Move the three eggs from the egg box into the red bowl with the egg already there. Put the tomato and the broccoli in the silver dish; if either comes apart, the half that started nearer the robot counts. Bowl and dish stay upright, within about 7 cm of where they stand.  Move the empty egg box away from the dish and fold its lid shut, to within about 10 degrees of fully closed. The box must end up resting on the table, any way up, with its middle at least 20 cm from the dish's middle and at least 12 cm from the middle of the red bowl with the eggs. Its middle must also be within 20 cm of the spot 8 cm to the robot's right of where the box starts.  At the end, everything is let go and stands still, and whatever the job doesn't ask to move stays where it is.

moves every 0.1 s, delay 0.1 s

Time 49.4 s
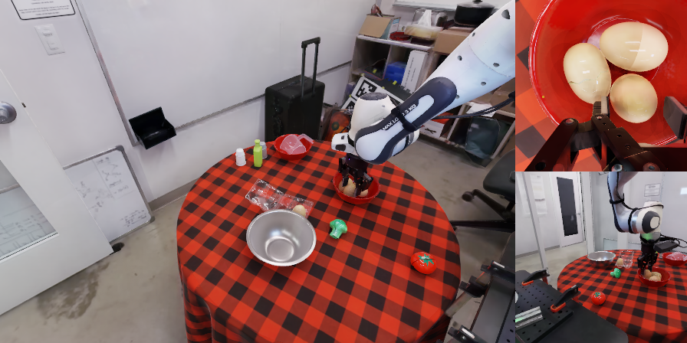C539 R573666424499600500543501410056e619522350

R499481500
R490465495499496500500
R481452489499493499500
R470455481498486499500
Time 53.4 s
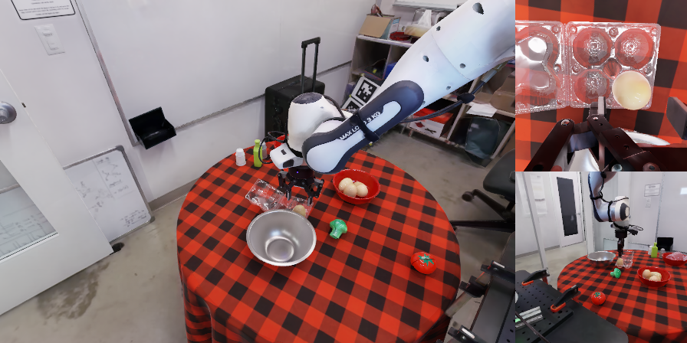C539 R525656402500600500590500457061e602523343

R501499498
R501499498
R501499498
R502499498
R502499498
R502499498
R502499499
R502499499
R502499499
R502499499
R502499499
R501498500
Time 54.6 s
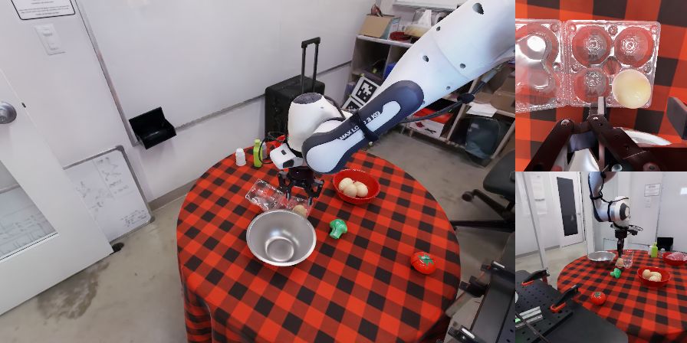C539 R525656402500600499590500457061e602523343

R501498500
R501498500
hold
hold
hold
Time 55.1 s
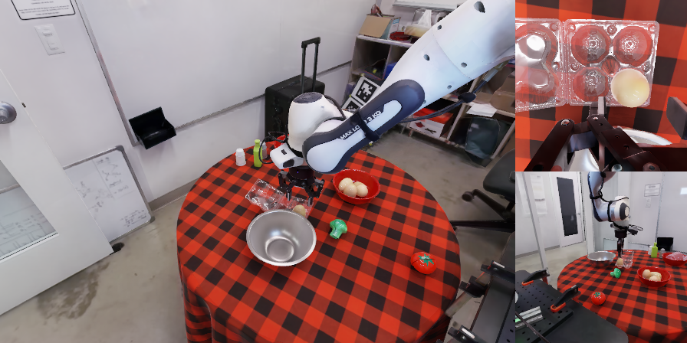C539 R526656402500600500590500457061e602522343

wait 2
R498513503501501500500
R496526504
R496535505
R494541505
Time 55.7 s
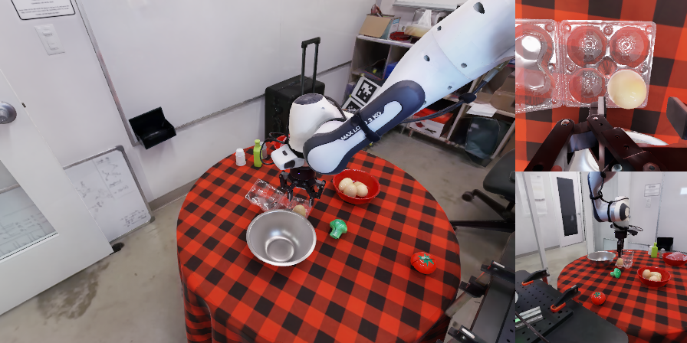C539 R527658401501600499590499457061e602523344

R492536506
R492529506
R491519508
R491513509
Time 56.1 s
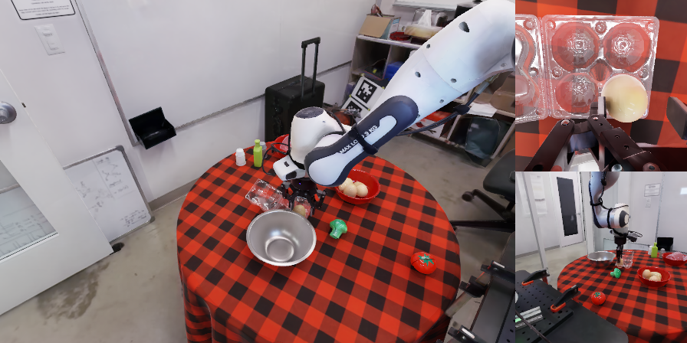C539 R528666399500600498590499457061e601527345

R490509510
R490508510
R491508510503501500495
R491509509503501500495
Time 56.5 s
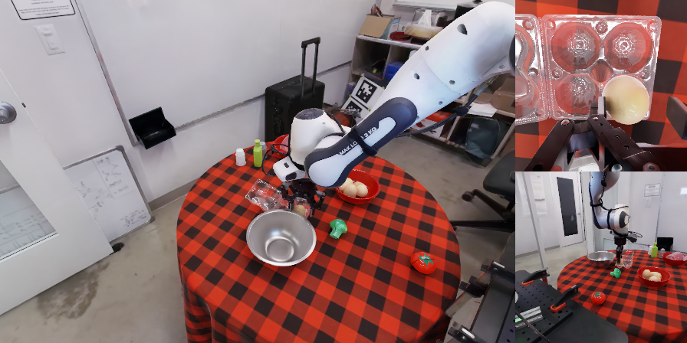C539 R527666400500600498590499457060e600528345

R492509508
R494508506
R497505504
R500501503
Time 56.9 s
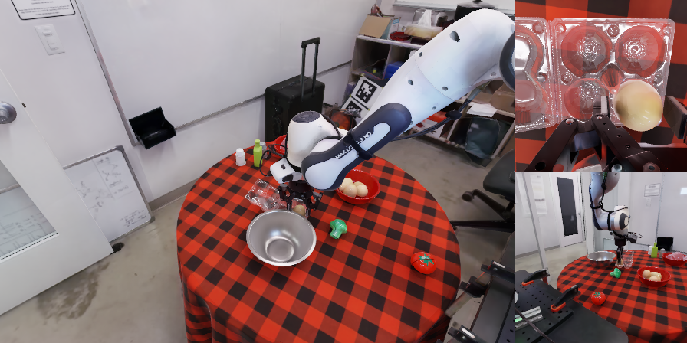C539 R525668401500600500590500456056e599530345

R501499502
R501497500
R501497499
R502498498
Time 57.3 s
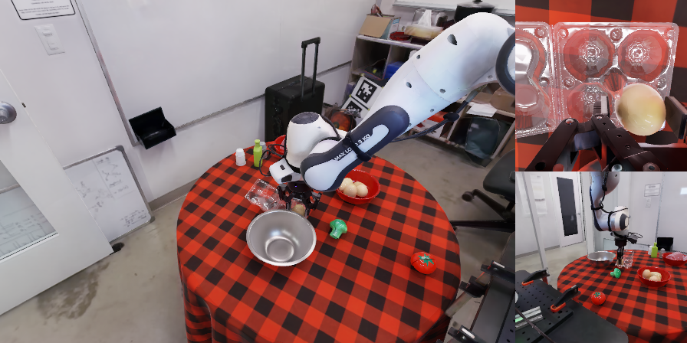C539 R525669402500600501590500456056e599531345

R502498498499500500460
R502498498499500500460
R502498498499500500460
R502498498499500500460
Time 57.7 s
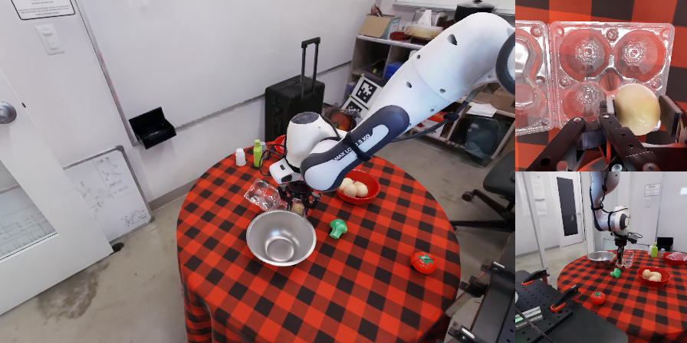C539 R525669402500600501590500456046e599531345

R502498498499500500460
R502498498499500500460
R502498498
R501498497
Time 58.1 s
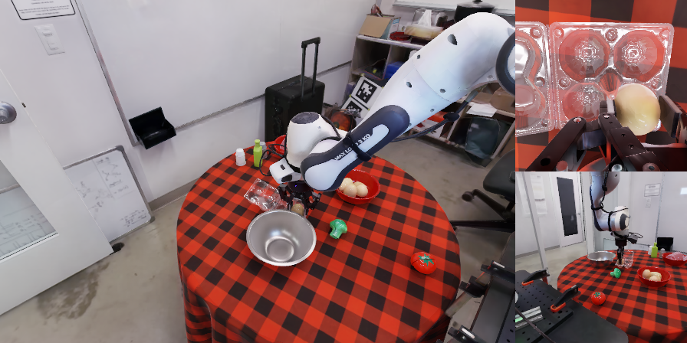C539 R525669403500600501590500455046e599531345

R501498497
R500498497
R502493495
R504487494
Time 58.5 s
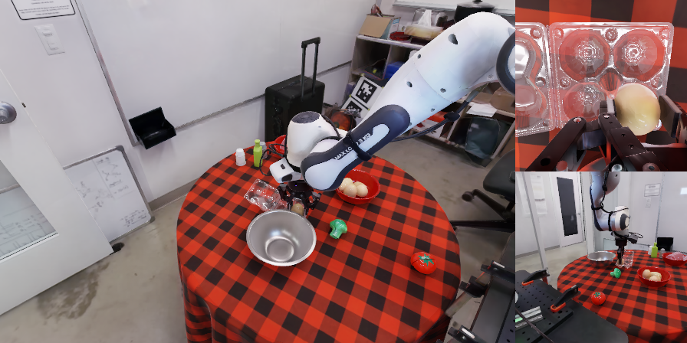C539 R525668402499600500589501455046e599530345

R505476495
R505466496
R503452497
R502442498
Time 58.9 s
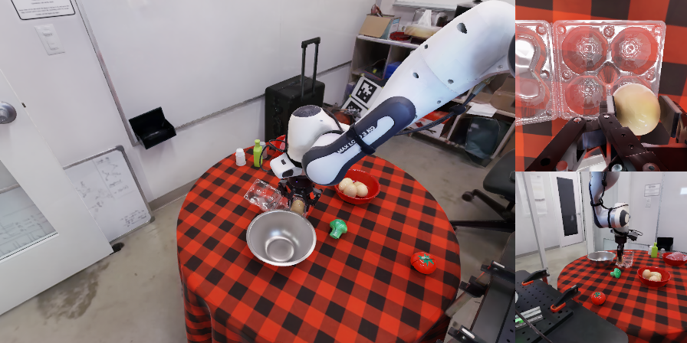C539 R525661402499600501590501456046e601526344

R502455497
R503472496
R504489495
R503500495
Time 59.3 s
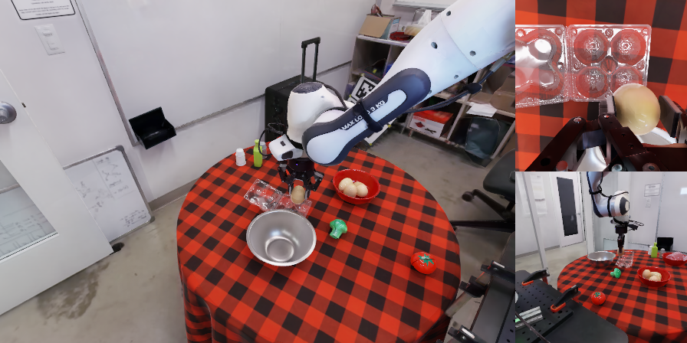C539 R525649403500600501589501455046e603519342

R501503497
hold
R498500502
R497499503
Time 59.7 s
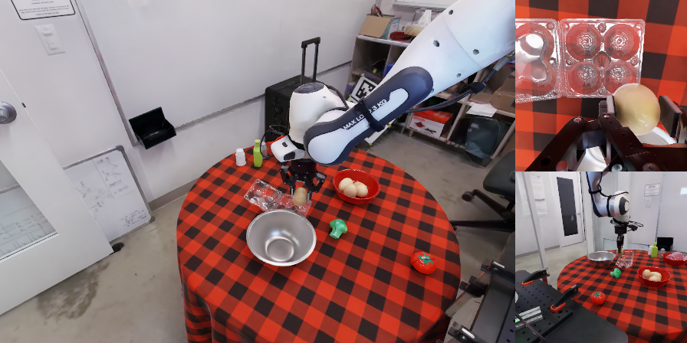C539 R527650401500600499590499456046e604518341

R498499503
R498499503
R498499503
R498499503
R498499503
R498500502
R499501502
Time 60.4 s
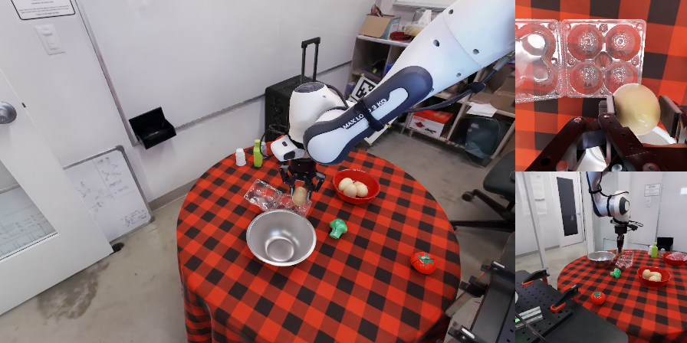C539 R526649401500600500590500456046e604518341

R499501501
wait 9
R508497504
R517493507
R530491511500498500490
R541489513500496501490
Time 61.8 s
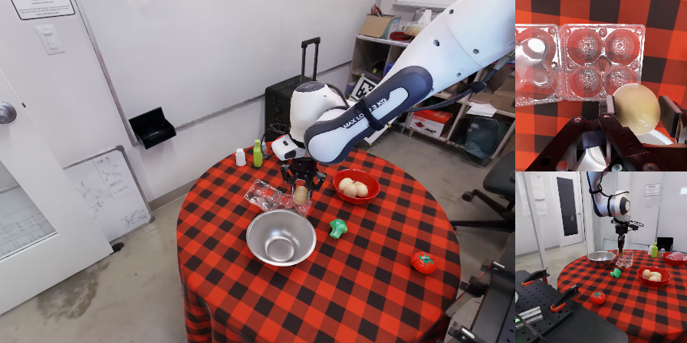C539 R528649403500600500590500456046e604518342

R550488513500495501490
R541489505500496500490
R542489502499496500490
R541489500499496500490
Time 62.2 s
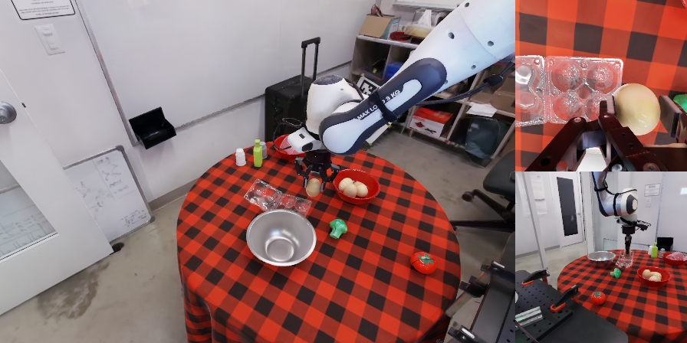C539 R539648410500600501591500460046e610515343

R546489502499495500490
R538490499500496500490
R540491500500496501490
R541492500500496501490
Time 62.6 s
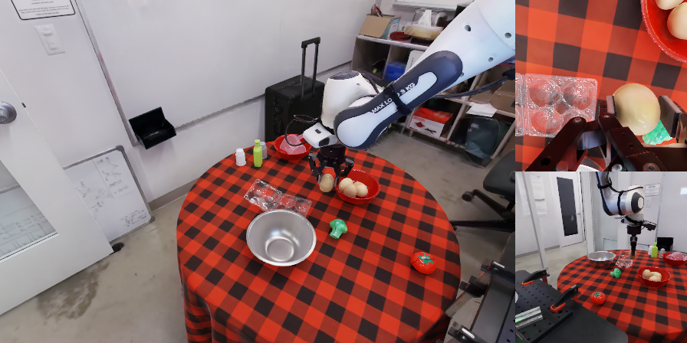C539 R551647414500600501593500464046e616513344

R546493502499496500490
R537494499499497500490
R537499500499496500490
R537504500500495501490
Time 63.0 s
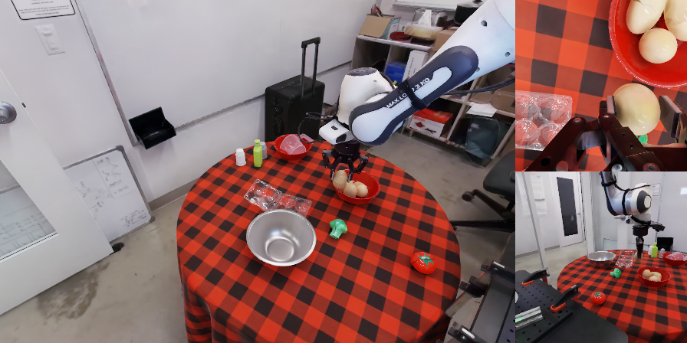C539 R563647418500600500594500467046e621511345

R542508502500494501490
R534506500500495500490
R529514499500496500490
R520521498500496500490
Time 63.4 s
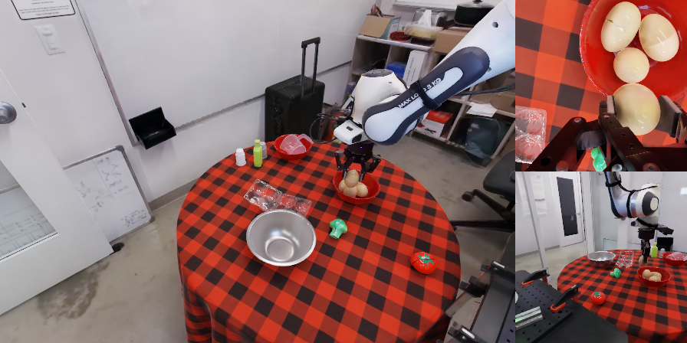C539 R573650421500600500596500471046e625512346

R516526498500496500490
R514527498500496500490
R513524499501497500490
R509516500
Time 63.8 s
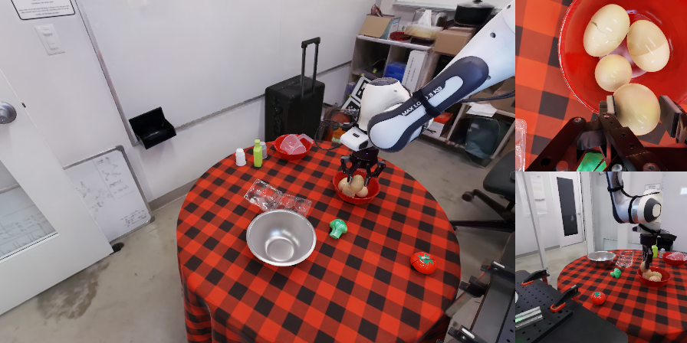C539 R577656420500600499596500473046e626514348

R505513500
R503511500
R501510500
R501511501
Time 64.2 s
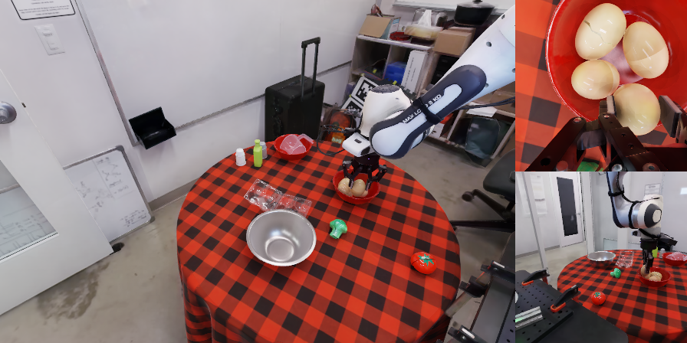C539 R578660420499600500596501473046e627516349

R501511502
R501512502
R501511502
R500508501
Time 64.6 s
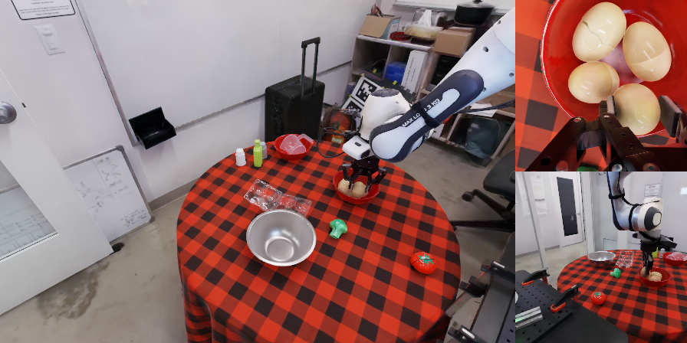C539 R579663420499600499596501473046e627518350

R500505501
R500503501
R500502501
R500502501501499499514
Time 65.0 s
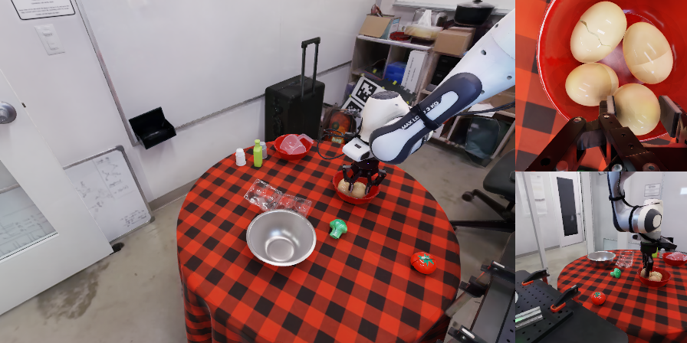C539 R579664420499600500597501474046e627519351

R499502501501499499510
R499501501500500500510
R499501500500501500506
hold
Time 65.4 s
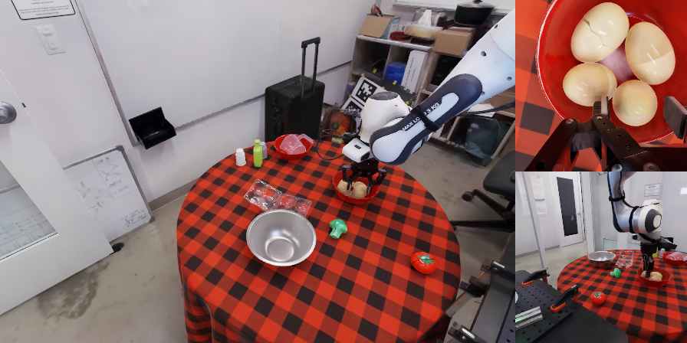C539 R579664421500600500597500476056e626519351

hold
hold
hold
hold
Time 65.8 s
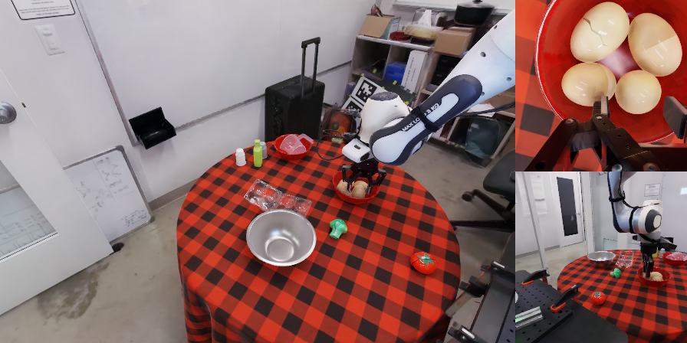C539 R579665421500600500597500475056e626519351

hold
hold
hold
hold
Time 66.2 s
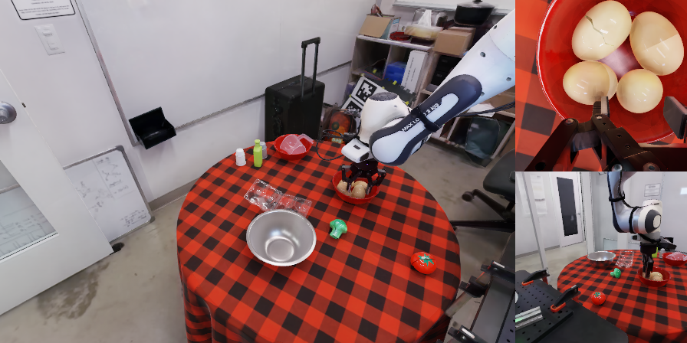C539 R579665421500600500597500475056e627519351

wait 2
R500487499
R500476498
R493461488501505499500
R488448477502509497500
R483453462503515495500
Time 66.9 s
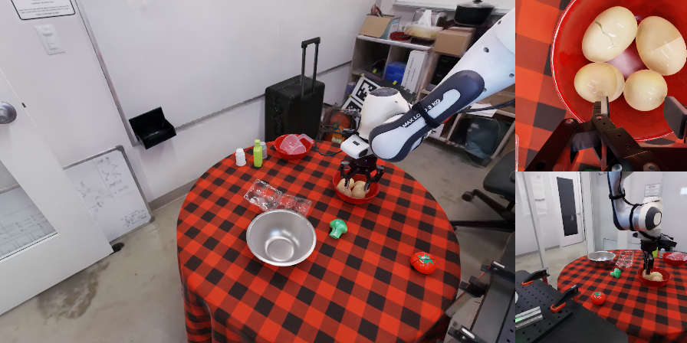C539 R575659422498600503596503471056e626516349

R481462451503518494500
R487474453503516494500
R489485454504515494494
R490491457504516494494
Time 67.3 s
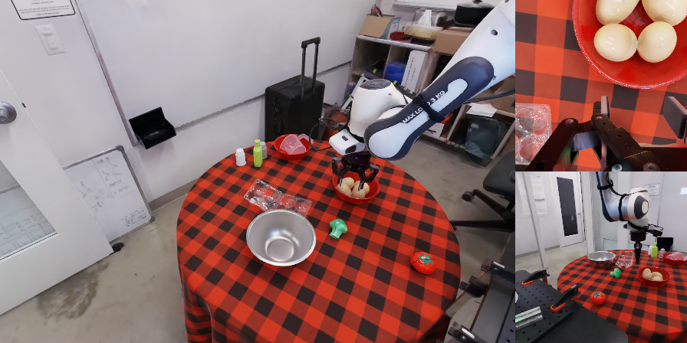C539 R567651412501600505590501457056e621509343

R487495457505516495495
R492495467505512496500
R490496467505512496500
R490497467506514496500
